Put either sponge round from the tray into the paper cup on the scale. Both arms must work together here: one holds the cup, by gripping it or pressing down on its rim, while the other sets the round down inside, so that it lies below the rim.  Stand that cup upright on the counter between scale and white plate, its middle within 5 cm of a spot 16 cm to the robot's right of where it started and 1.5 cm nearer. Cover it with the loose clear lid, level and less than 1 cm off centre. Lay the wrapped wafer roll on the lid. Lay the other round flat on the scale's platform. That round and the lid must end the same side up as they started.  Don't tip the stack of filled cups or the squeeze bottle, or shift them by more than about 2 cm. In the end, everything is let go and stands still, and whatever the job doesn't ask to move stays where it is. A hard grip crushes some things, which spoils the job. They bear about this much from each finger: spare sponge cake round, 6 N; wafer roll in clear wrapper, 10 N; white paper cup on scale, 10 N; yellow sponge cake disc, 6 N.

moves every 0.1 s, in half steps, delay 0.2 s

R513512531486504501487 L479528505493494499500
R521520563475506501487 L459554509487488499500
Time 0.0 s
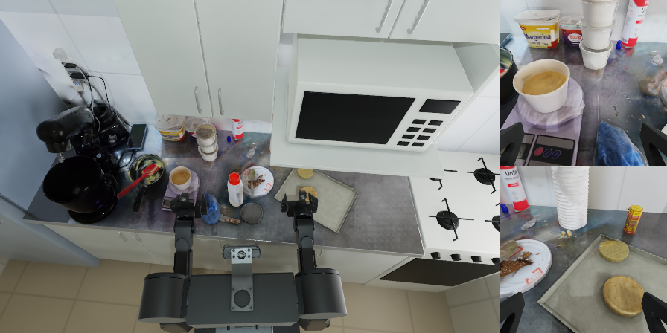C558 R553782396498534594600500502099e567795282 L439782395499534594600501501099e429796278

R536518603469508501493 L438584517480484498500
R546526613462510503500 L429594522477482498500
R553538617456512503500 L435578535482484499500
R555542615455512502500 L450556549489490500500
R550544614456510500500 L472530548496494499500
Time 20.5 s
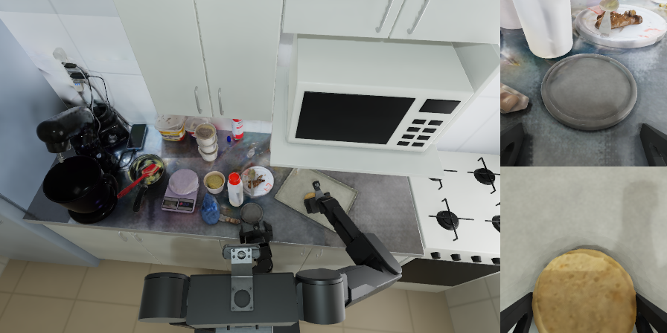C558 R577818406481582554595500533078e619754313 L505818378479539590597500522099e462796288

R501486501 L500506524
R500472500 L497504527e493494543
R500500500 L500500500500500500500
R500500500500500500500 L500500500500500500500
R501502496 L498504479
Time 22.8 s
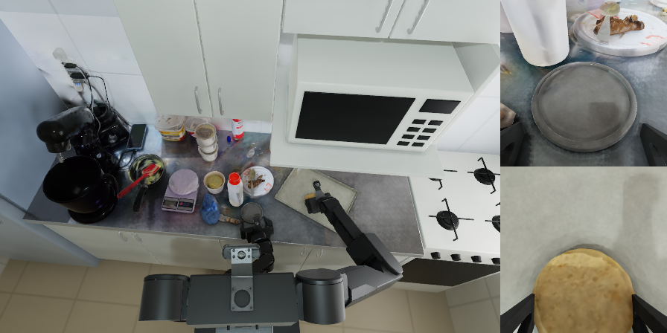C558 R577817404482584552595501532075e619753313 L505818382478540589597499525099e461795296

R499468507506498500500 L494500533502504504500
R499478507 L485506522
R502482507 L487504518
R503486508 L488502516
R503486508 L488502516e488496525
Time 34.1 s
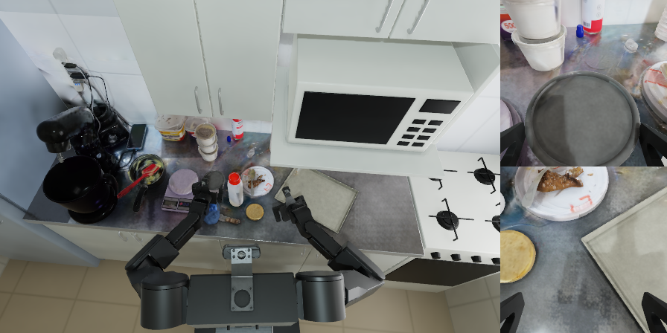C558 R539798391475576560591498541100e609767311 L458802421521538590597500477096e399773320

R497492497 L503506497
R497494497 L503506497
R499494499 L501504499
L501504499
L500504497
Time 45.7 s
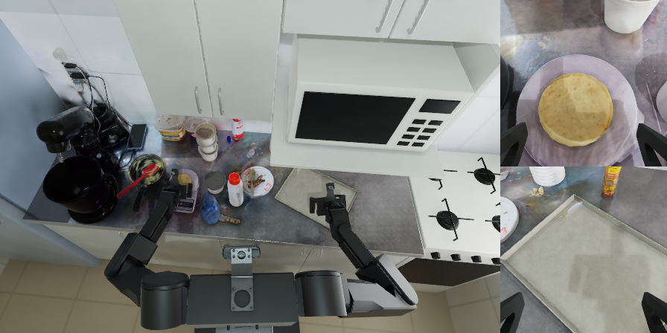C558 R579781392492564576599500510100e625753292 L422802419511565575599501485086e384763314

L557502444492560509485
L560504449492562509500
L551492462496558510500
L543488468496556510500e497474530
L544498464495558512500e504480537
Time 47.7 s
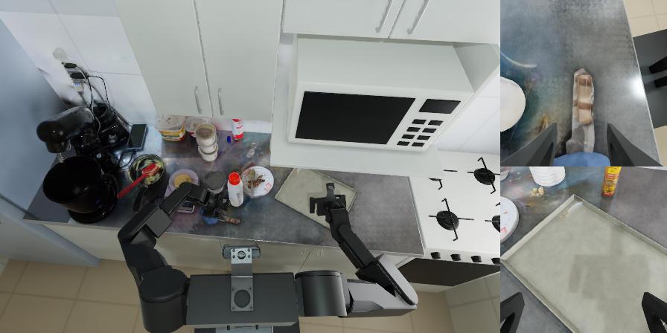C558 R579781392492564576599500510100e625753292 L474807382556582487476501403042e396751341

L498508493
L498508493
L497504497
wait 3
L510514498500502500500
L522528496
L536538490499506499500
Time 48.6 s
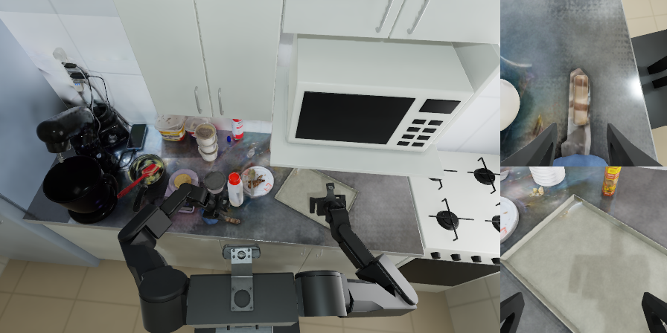C558 R579781392492564576599500510100e625753292 L474808382555582487476500403042e396752341

L542542487499508499500
L534532493499506499500
L524526495
L513516498
L510512495e506494508
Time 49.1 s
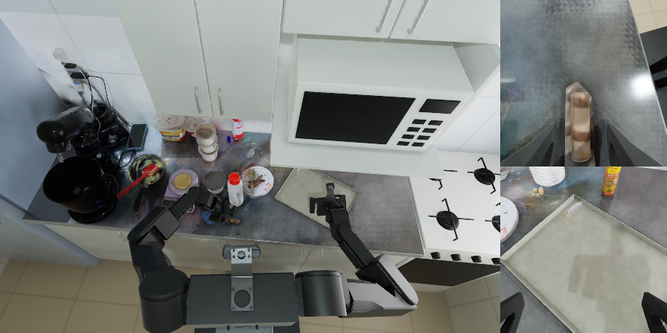C558 R579781392492564576599500510100e625753292 L480817380555582484472500404042e402756342

L507506498e502490510
hold
hold
hold
hold
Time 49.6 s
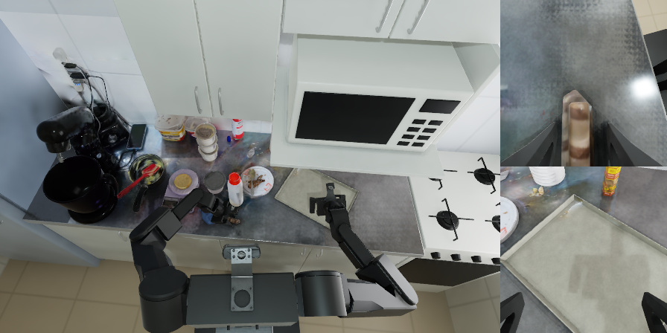C558 R579781392492564576599500510100e625753292 L482819379556581484473500404042e403757343

hold
hold
hold
L500500500500500500472
L500500500500500500472
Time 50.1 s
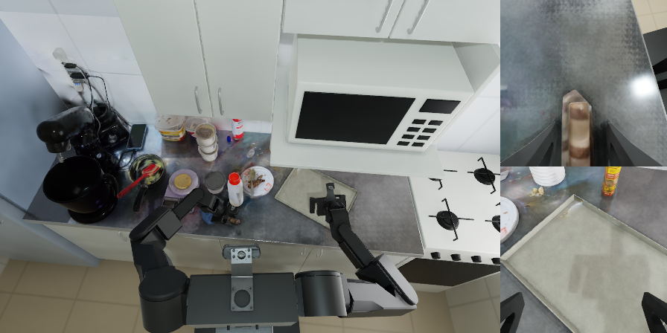C558 R579781392492564576599500510100e625753292 L482819379555582484472500404042e403756343

L499500499500500500485
hold
hold
hold
L513496498
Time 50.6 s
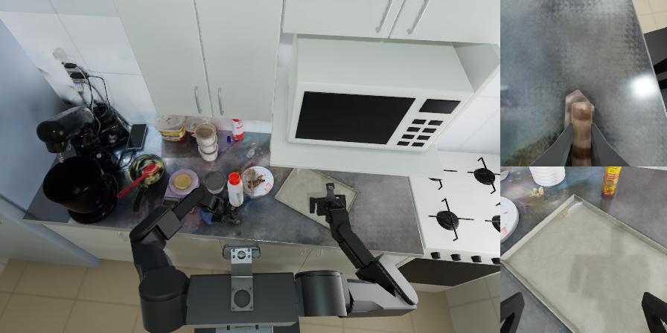C558 R579781392492564576599500510100e625753292 L482819379555582484472500404014e404756343

L527492495
L545486490
L564482483
L561464480500504494500
L547448481
L511440497503488497500
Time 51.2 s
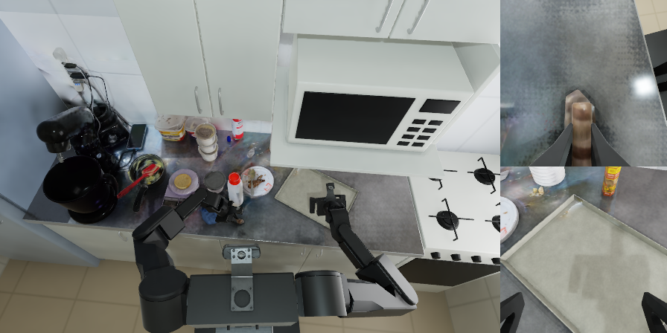C558 R579781392492564576599500510100e625753292 L488817379554583484474499404014e405757344

L485436505503474497500
L444444511503456497500
L424452520503440497500
L423466510500438497500
L433468511500440494500
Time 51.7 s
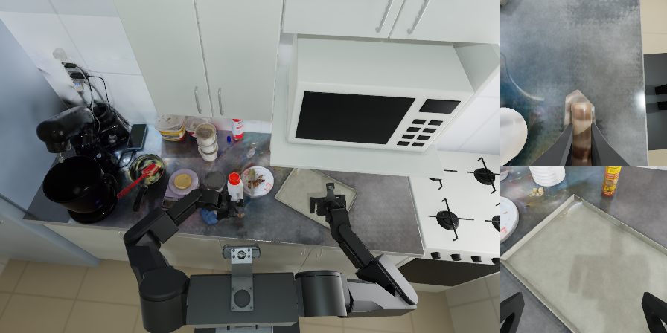C558 R579781392492564576599500510100e625753292 L485804382557582500500500400014e398755339

L443460529503438494500
L445460539503436497500
L454464547501436496500e501532463
L456468554503438497500e516538477
L472472569501436496500
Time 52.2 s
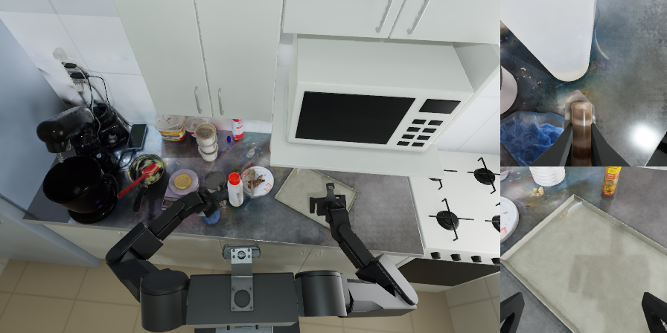C558 R579781392492564576599500510100e625753292 L467797391546582533558500418014e387758325

L488472578501438496500
L495476588501444496500
L490482597500446497500
L496484599503462497500
L508496592503480497500
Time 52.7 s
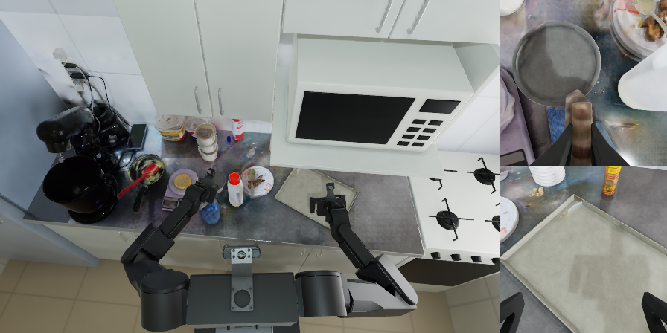C558 R579781392492564576599500510100e625753292 L460794406524583550591500458014e395766326

L504516569500488500500
L502522554499494501500
L501524528
L502522515
L503520506
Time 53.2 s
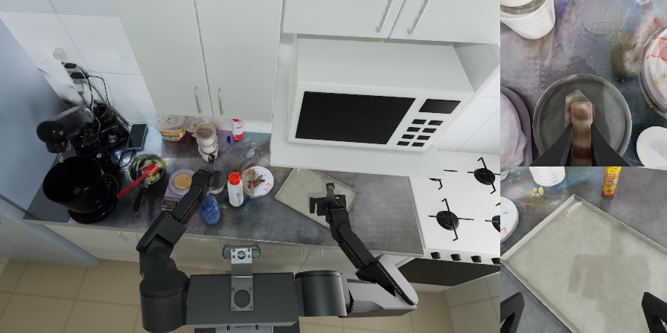C558 R579781392492564576599500510100e625753292 L460796426514583555597499476014e407765337

L506522503
L506518500
L508512500
L507508498
L508506497
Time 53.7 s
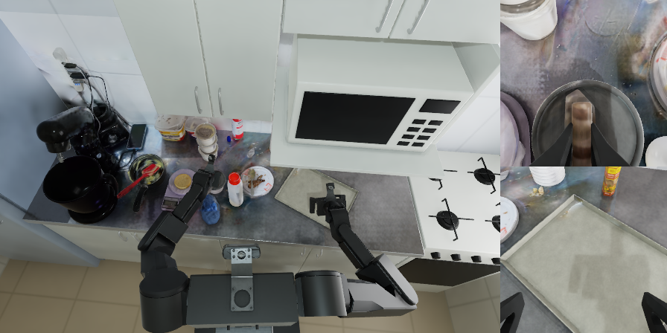C558 R579781392492564576599500510100e625753292 L459799428513582556597500477014e408766338

L507506498
L508506497
L506506497
L503506497
L500504497
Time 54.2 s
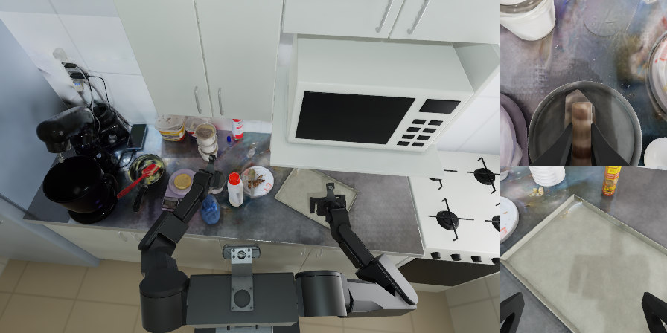C558 R579781392492564576599500510100e625753292 L460799428514582556597500476014e409766338

hold
hold
hold
hold
L500500500500500500526
L500500500500500500526
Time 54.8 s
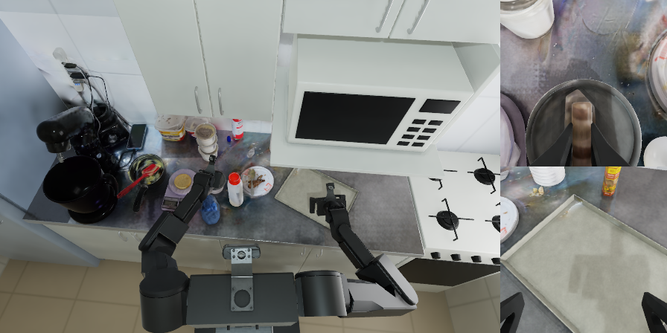C558 R579781392492564576599500510100e625753292 L460800427514582555597500476014e409766338

L500500500500500500514
hold
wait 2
L500490500
L500480500
L493464490507500498531
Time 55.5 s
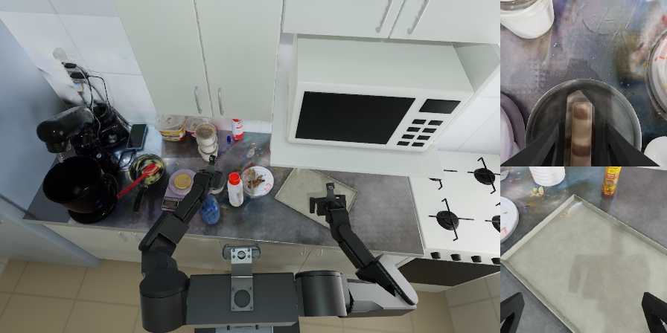C558 R579781392492564576599500510100e625753292 L460800427514582555597500476039e408766337

L485448481511500497531
L457452450522500496518
L430466425531498496500
L415482395534500496500
L417482389538500494500
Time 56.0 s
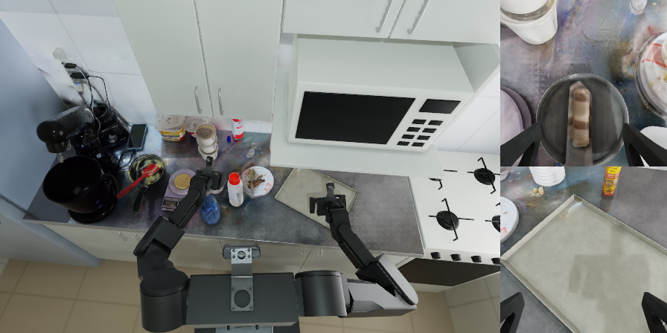C558 R579781392492564576599500510100e625753292 L457793421517576563597498476069e403767330

L422472393536500493500
L428474398535502491500
L446476426527502495500e453486389
L459486447514500499500e473488423
L485480481511500500500
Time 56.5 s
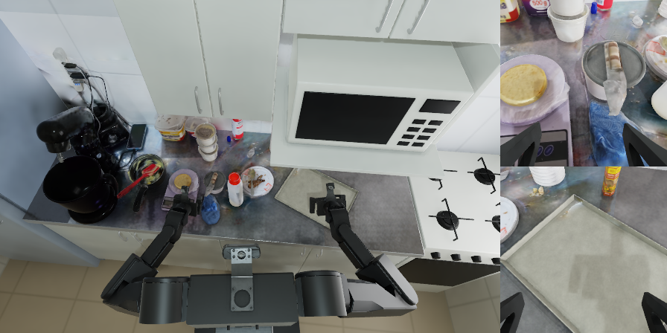C558 R579781392492564576599500510100e625753292 L438791396521553583597499476069e384770297

L493482496506500503500
L493488502
L494488503
L496488502
L494488503
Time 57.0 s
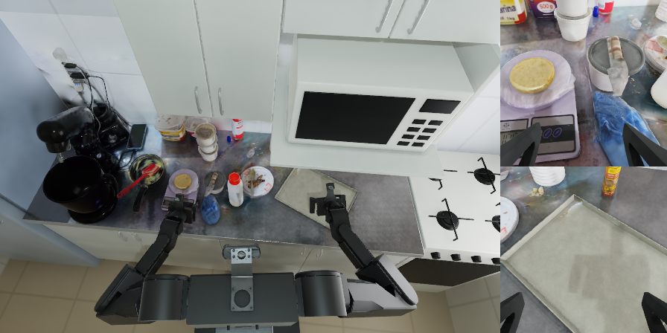C558 R579781392492564576599500510100e625753292 L436790391521548585597498477069e381769288

L494490503
L494492503
L497494503
L499496501
hold
hold
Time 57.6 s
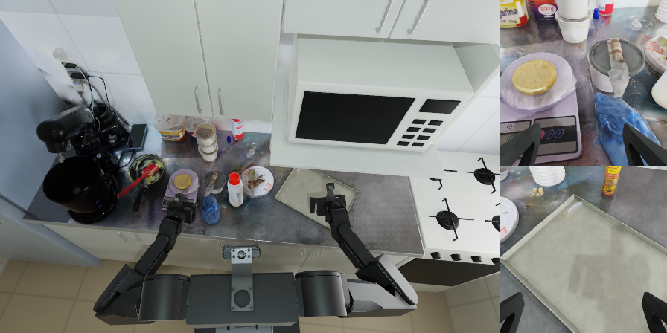C558 R579781392492564576599500510100e625753292 L435789391521548585597499476069e381769288

hold
hold
hold
hold
hold
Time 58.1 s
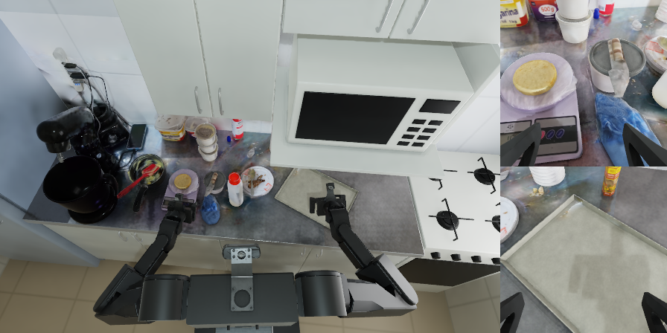C558 R579781392492564576599500510100e625753292 L435789391521548585597500476069e381769288

hold
hold
hold
hold
hold
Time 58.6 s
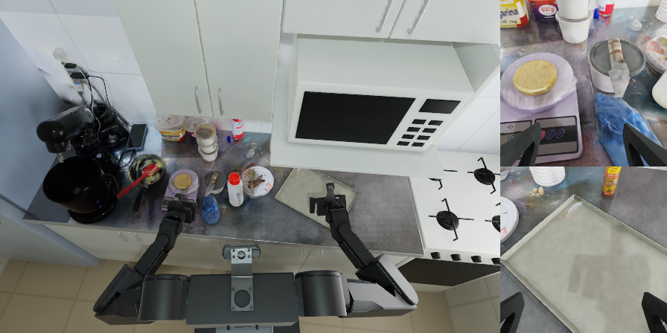C558 R579781392492564576599500510100e625753292 L435789391521548585597500476069e381768288

done
